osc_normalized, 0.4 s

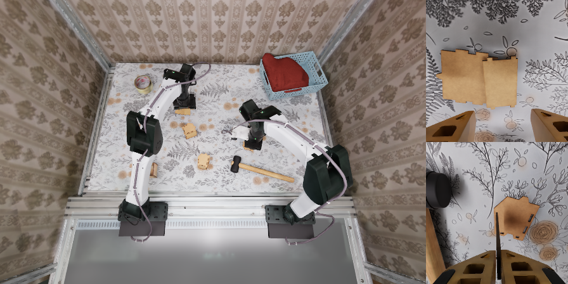R 289 -146 77, -2 0 -100, 98 -22 -2, 2. L 478 153 46, 10 0 -100, 5 -100 0, 44. Camera 23 21 850, 33 0 -94, 2 -100 1

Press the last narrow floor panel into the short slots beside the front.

[-0.007, -0.015, -0.037, 0.001, -0.001, 0.000, 1.00, 0.038, 0.021, -0.076, 0.119, -0.072, 0.001, 0.03]
